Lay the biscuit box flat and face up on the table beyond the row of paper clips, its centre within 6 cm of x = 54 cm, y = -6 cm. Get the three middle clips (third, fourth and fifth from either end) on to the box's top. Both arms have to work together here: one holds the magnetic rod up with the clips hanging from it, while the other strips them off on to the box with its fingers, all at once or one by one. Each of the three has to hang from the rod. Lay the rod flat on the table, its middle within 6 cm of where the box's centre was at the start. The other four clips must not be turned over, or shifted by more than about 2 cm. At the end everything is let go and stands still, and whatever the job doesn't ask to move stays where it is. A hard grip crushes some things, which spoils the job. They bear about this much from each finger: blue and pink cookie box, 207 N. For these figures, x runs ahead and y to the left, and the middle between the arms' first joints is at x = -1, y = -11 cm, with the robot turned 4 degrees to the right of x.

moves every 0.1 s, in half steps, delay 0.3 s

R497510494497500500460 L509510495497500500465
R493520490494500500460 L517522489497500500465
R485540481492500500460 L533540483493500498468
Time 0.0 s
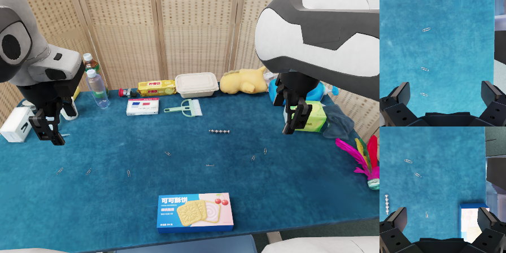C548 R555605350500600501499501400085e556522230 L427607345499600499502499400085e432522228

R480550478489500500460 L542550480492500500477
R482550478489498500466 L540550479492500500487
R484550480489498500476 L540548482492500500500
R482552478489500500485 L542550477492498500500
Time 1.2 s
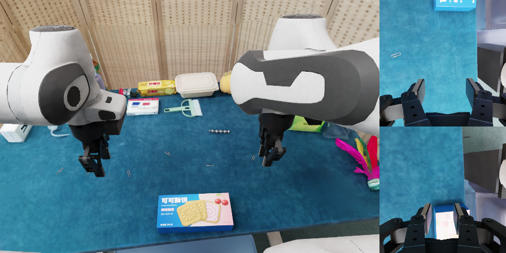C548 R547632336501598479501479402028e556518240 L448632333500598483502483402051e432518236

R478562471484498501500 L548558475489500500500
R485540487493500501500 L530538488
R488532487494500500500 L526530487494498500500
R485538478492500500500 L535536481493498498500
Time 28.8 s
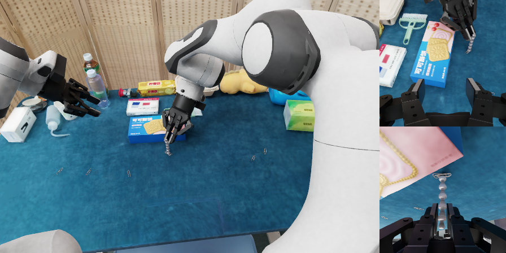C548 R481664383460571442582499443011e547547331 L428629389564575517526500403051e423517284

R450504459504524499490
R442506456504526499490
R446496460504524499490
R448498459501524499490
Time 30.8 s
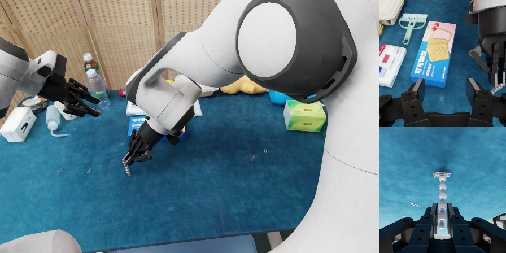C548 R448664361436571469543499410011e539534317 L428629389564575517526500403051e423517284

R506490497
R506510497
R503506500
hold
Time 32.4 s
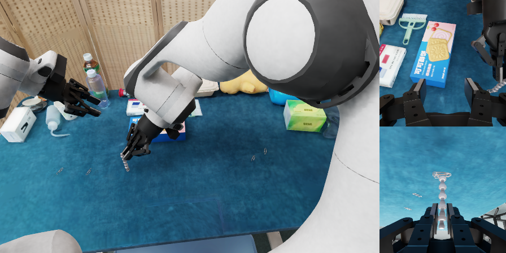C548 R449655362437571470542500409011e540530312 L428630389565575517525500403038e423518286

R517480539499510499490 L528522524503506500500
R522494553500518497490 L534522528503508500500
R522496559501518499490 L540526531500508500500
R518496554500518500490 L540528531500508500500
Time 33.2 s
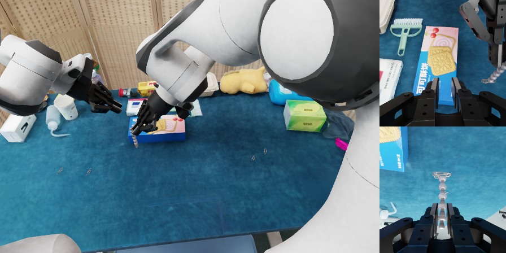C548 R457645381434573484523500403011e543528310 L442640399566574510515500401017e422523299

R521502563501522501490 L532526519
R519504553500520503490 L529524517
R515502546500516503490 L524522511500502500500
R514500544501514504490 L521518508
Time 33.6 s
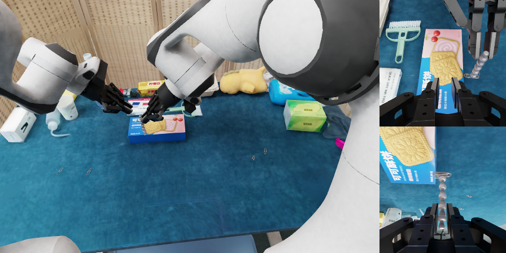C548 R462645392432573493509500400011e544529312 L448645403567574507510500401017e422526305

R513502534500510503490 L517516506
R506504521499508501490 L511510503
R502502517499506501490 L511510503
R502500517 L511510503
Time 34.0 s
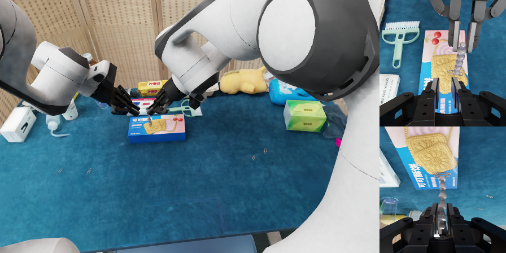C548 R466646402431572502497500400011e545531315 L453650405567574506509500400017e422529309

R504502516500504503490 L514514503
R504502513500504503490 L513512502
R502502511500504503490 L511510503
R501500510 L508508503
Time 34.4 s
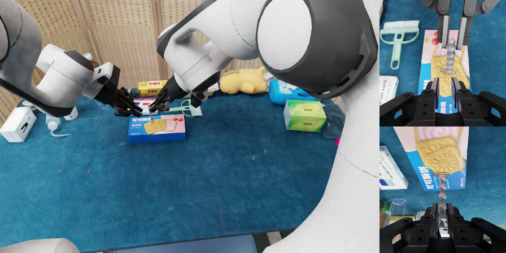C548 R467646405430572504494499400011e545531316 L455652405566574506509499400017e423530310

R500502506 L510508502
L507506502
L504502502
hold
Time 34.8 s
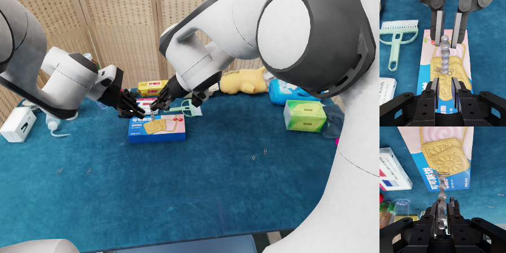C548 R468646406430571505492499400011e546532316 L457654405567574506509499400017e423531312

hold
hold
hold
hold
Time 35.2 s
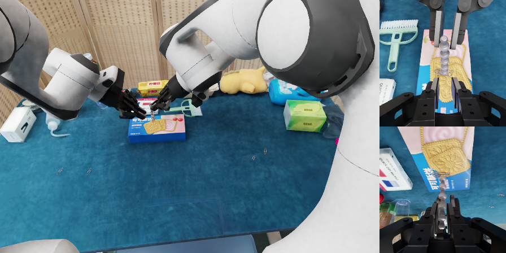C548 R468646406430571505492499400011e546532317 L458655405566574506509500400017e423531312

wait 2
L506502500
L510506502
L518512502
L521518502
L523522504
L521522505
L520524503
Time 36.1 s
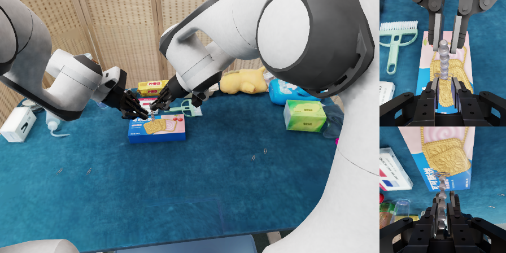C548 R468646406430571505492499400011e546532317 L461656406567574506509500400017e424532313

L521524502
L520522503
L520522503
R497496500 L514518503
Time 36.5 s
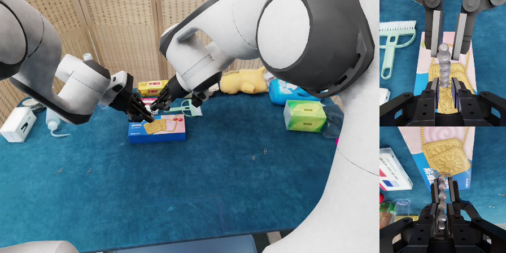C548 R468646406430571505492499400011e546532317 L465661406567574506509500400017e424534316

R497496497 L508512500
L493494501
R504504499 L484482501
L472468496
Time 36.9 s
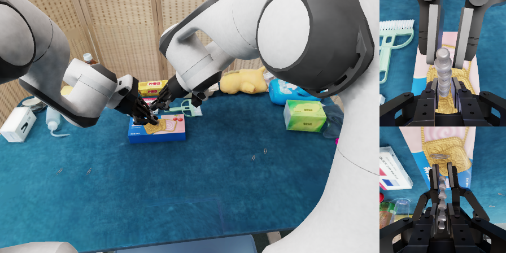C548 R467646406429571505492499400011e546532317 L468664406567574506509500400017e425535317

L462460492
L451446491
L446440493
L456452491
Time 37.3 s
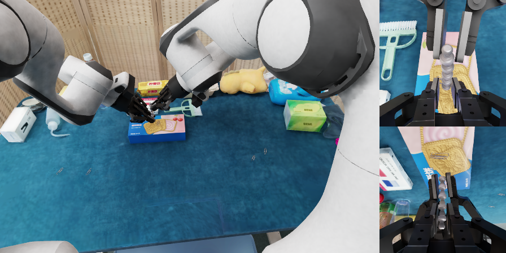C548 R468646406429571505492499400011e546532317 L463659406567574507509501400017e424533314

L469466493
L489490494
L497498497
hold
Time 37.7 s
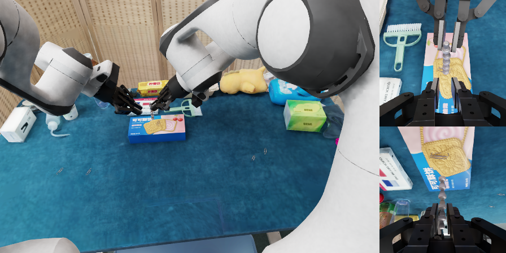C548 R468646406429571505492499400011e546532317 L454648405567574507509500400017e423529309

hold
hold
hold
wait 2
R503500492497502494490 L488494493500500503500
